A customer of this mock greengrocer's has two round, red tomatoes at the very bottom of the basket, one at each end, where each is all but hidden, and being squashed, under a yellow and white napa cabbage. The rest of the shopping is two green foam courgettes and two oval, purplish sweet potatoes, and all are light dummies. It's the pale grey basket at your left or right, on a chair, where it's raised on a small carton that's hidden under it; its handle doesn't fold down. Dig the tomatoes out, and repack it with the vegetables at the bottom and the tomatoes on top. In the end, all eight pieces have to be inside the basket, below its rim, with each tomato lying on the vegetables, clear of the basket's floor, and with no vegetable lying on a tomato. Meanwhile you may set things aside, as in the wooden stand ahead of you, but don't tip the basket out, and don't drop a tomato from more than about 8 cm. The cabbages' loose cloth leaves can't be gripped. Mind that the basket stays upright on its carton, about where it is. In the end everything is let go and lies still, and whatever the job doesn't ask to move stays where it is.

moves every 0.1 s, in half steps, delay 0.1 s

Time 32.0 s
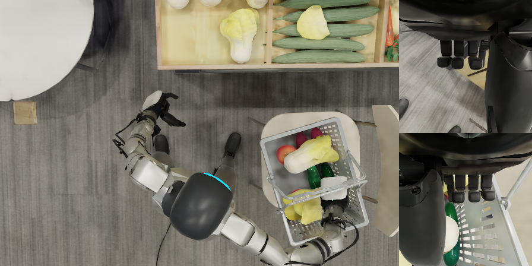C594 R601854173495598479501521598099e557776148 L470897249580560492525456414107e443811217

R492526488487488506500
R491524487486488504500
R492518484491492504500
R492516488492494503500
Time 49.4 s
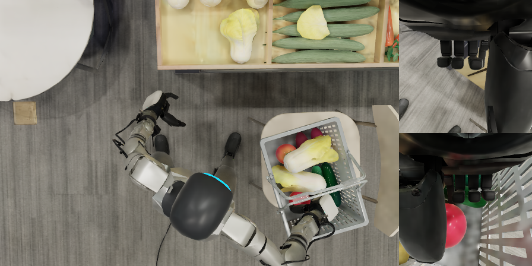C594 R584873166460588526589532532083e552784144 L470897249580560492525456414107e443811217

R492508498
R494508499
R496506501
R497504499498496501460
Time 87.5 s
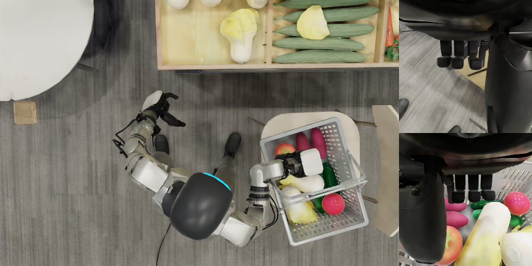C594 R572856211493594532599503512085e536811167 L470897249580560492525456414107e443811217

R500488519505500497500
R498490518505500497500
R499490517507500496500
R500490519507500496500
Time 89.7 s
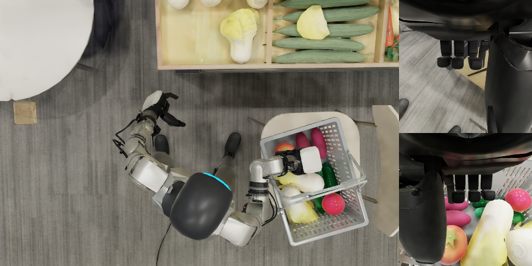C594 R572857214493594534600506506085e535811171 L470897249580560492525456414107e443811217

R498534482491528515500
R499526484494520513500
R496526483494520513500
R497526485494520513500
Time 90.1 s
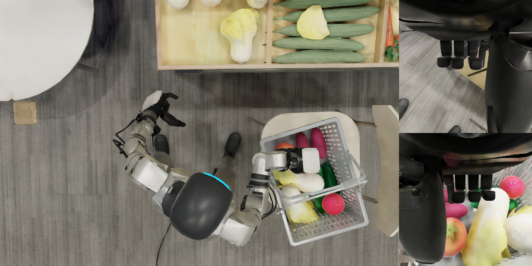C594 R571862213490594532599513492085e535811177 L470897249580560492525456414107e443811217

R498526487494520513500
R497524485494518513500
R498522487495516510500
R497520488495514508500
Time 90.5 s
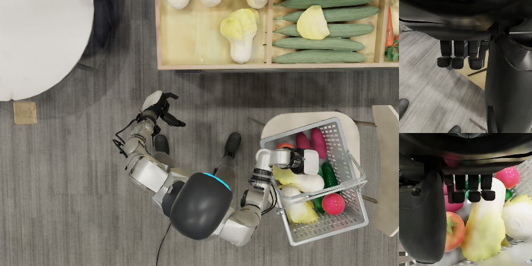C594 R571865211487594530596519481085e535811180 L470897249580560492525456414107e443811217

R496518491495512508500
R496516491497510507500
R498512494499508506500e488502510
R497512495498506504500e486502512
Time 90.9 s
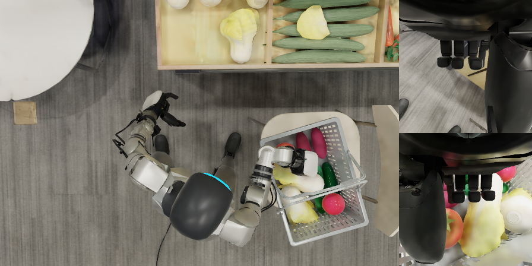C594 R571868210485594530594523475085e534810183 L470897249580560492525456414107e443811217

R501510494497506502500
R507508493496506501500
R501510497497504502500
R496512498498504504500
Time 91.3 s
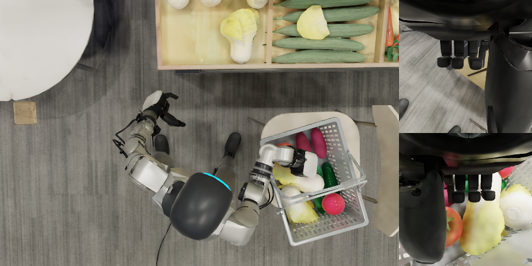C594 R571869210486595529593523471085e533810185 L470897249580560492525456414107e443811217

R494510499
R497510499499504503500
R497508502
R496508501498504504500
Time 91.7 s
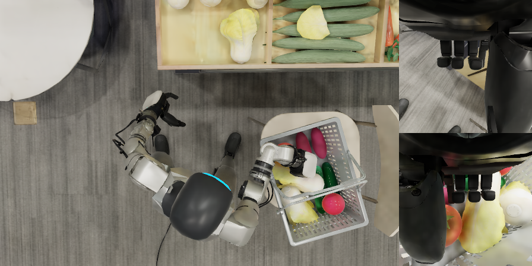C594 R571871210486595529592524468085e533810186 L470897249580560492525456414107e443811217

R497508499
R496508501
R497508502499502503500
R498506504
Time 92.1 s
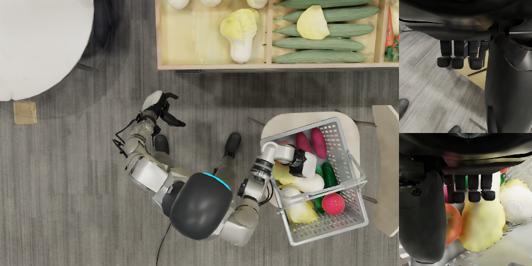C594 R571871209486595529591524466085e533809188 L470897249580560492525456414107e443811217

R497508502499502503500e492496517
R495508503498502504500e490496518
R501504502
R504502499
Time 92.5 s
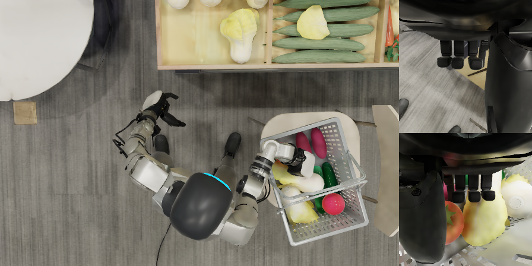C594 R570873210484594529589526463085e532809190 L470897249580560492525456414107e443811217

R503502501497498499460
R501502504499498498460
R501500504500498500460
R499500503500498500460
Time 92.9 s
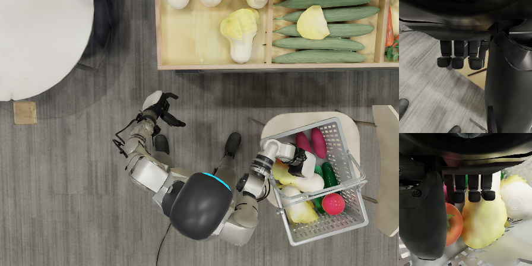C594 R571873210485595528589525463066e532808191 L470897249580560492525456414107e443811217

R498500504500498500460
R499500503500498500460
hold
hold
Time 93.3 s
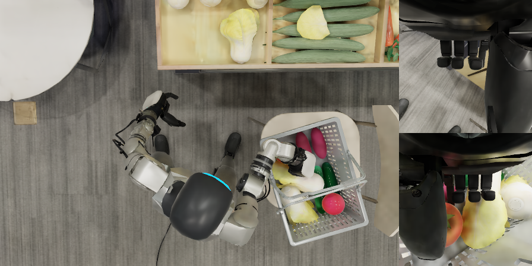C594 R570873210485595528589525463065e532809191 L470897249580560492525456414107e443811217

hold
hold
R499492503503500498490
R502486506507500496490
R505472508512498490490
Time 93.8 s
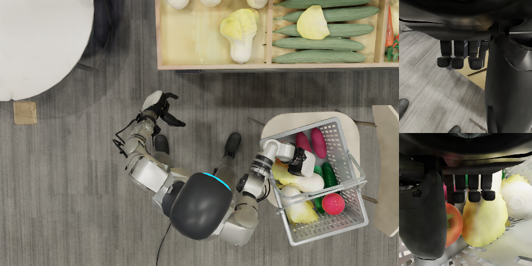C594 R569873211484594530589527464065e531809189 L470897249580560492525456414107e443811217

R509462511515496483490
R516452513521494477490
R520448516524494475490
R533442517524492470490
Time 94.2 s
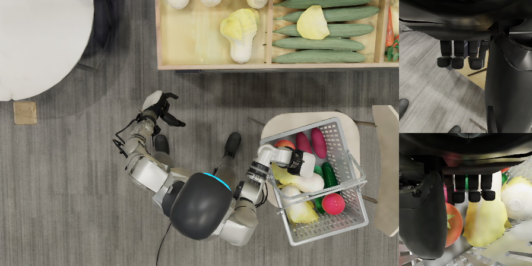C594 R570866212492591540593522469065e529812184 L470897249580560492525456414107e443811217

R543440518521490467490
R545452514514492470490
R540466510510494475490
R535478506505496482490
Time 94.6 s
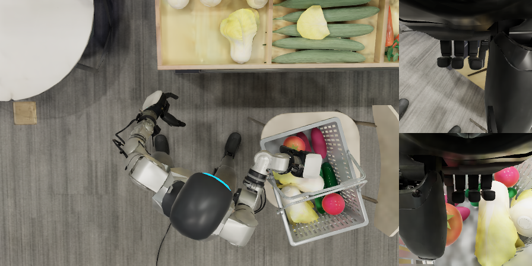C594 R577859216504587549597509476065e528813179 L470897249580560492525456414107e443811217

R534482504504496483490
R532484501504498483490
R533490503502498484490
R533494503500498486490
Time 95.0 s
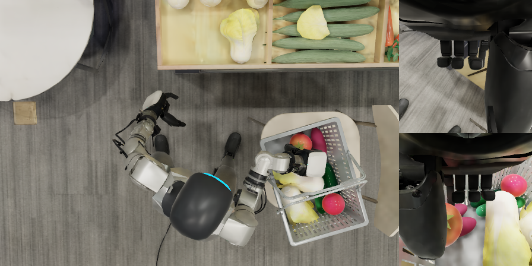C594 R581856217510586551598500480065e528813179 L470897249580560492525456414107e443811217

R529502500500500488490
R527502501500500488490
R524502501501500490490
R522504500499500491490
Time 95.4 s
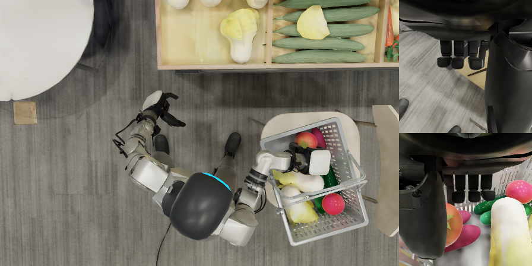C594 R585857218514585550598494482065e528813180 L470897249580560492525456414107e443811217

R519506500500500493490
R518506498500500493490
R516506499
R514504500499500496490
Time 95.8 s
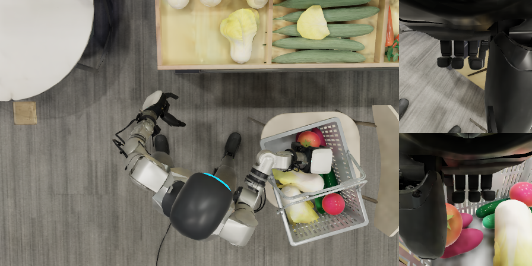C594 R587859219516585550598491484065e528813180 L470897249580560492525456414107e443811217

R513504498
R513504498499500496490
R515502497500500493490
R512500497
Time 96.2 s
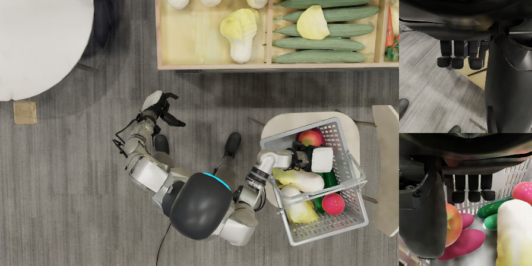C594 R589861219517585550598490485064e528813181 L470897249580560492525456414107e443811217

R509500496
R509500496
R508502497
R508502497
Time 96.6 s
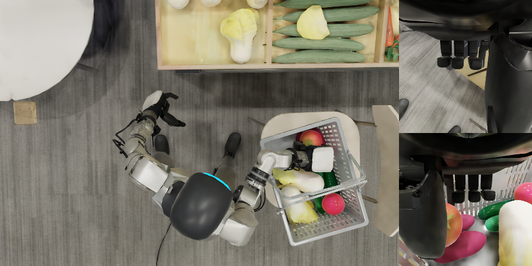C594 R589861220517585550598488486064e528813181 L470897249580560492525456414107e443811217

R507502496499500498490
R507502496
R507504496
R507506493499502498490
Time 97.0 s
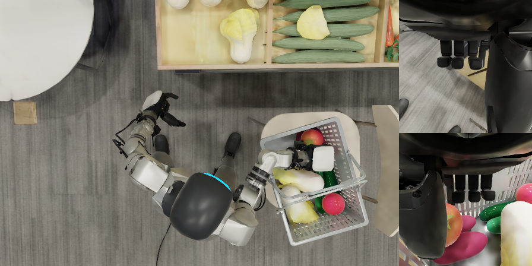C594 R590861220518585550598487487064e528812182 L470897249580560492525456414107e443811217

R507506493
R506506491
R503508491499502498490
R503508491
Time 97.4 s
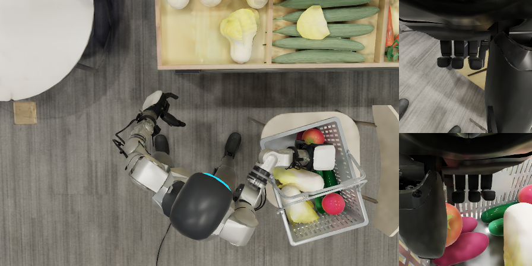C594 R591862221519585550598486488064e528812182 L470897249580560492525456414107e443811217

R503510491
R501510487
R498508487
R498506487
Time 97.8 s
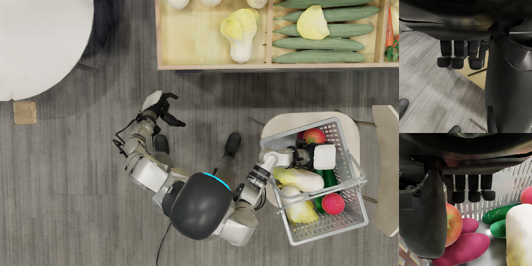C594 R592862221519584550598484488064e528812183 L470897249580560492525456414107e443811217

R498508487
R498508487
R498506487
R498506489
R496506491
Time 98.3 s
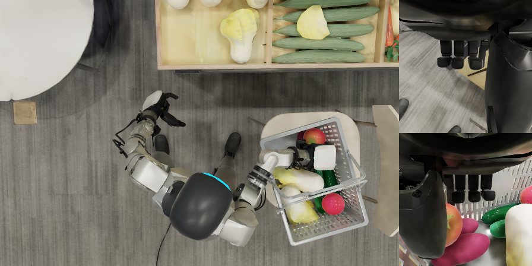C594 R592862221520584550598485488064e528812182 L470897249580560492525456414107e443811217

R497506492
R498504494
R497506495
R498502497498500501524
R500500500498500501524
R496492493497500499517
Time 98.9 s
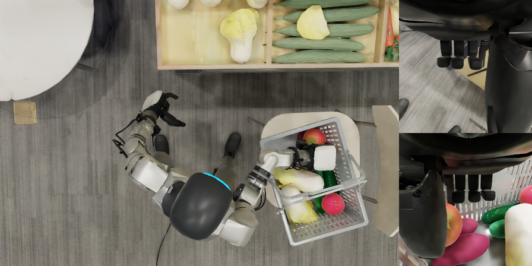C594 R591863220518585550598486487072e528812181 L470897249580560492525456414107e443811217

R495478489497496495505
R492444495497488485500
R487422506499482479500
R482406524500472478500
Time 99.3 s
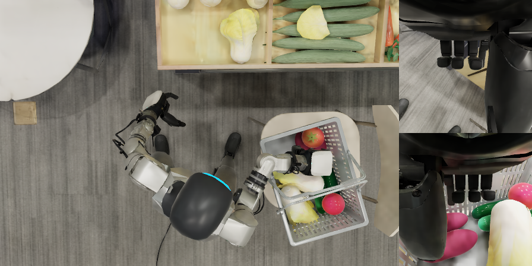C594 R587860215517587547598486489073e527813176 L470897249580560492525456414107e443811217

R476402537500464478500
R483394547501458480500
R487390546504456483500
R502376539507460481500
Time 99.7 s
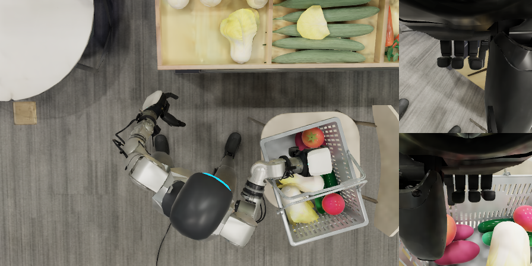C594 R583845219513586550597479511073e530813169 L470897249580560492525456414107e443811217

R512366530510466482500e567472471
R513404520508480487500e551478483
R506450513507490493500
R501484509505496497500
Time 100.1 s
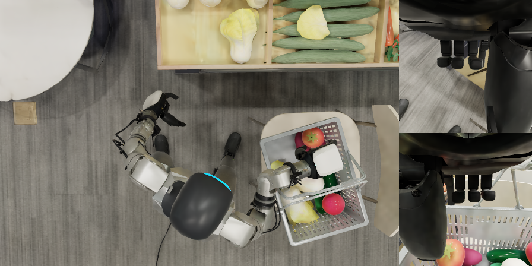C594 R584831222510584554593474524073e537810164 L470897249580560492525456414107e443811217

R509482506503498493500
R510482505503500493500
R510482505503500493500
R509484503503500493500
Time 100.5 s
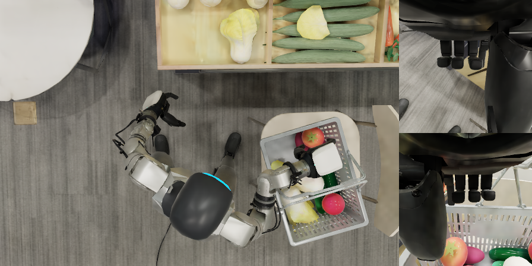C594 R584830223509583555593474524073e537810164 L470897249580560492525456414107e443811217

R508486502503500493500
R507490500
R504494499
hold
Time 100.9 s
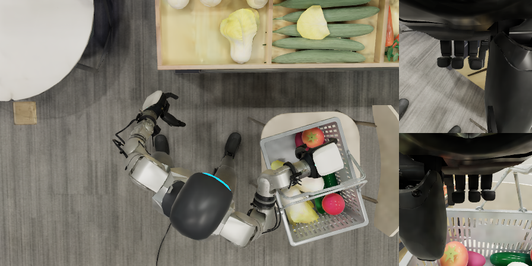C594 R585829223511582556593471524073e538810165 L470897249580560492525456414107e443811217

hold
hold
hold
hold
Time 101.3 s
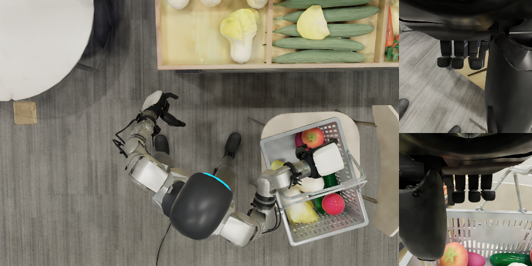C594 R585829223512582556592471524073e538810164 L470897249580560492525456414107e443811217

hold
hold
hold
hold
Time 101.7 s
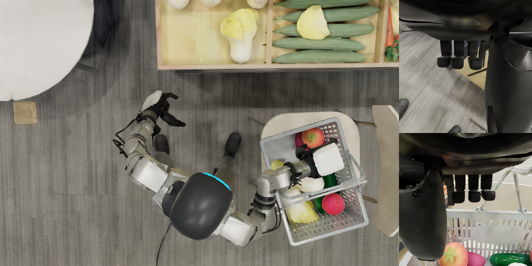C594 R585828223512582556592471524073e538810164 L470897249580560492525456414107e443811217

hold
hold
hold
hold
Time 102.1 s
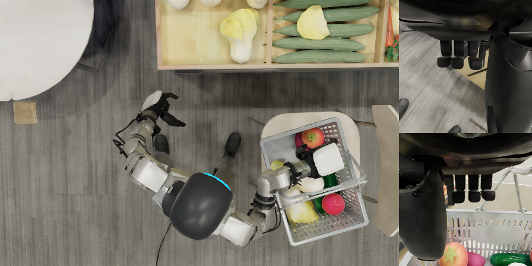C594 R585828223512582556592471524073e538810164 L470897249580560492525456414107e443811217

done
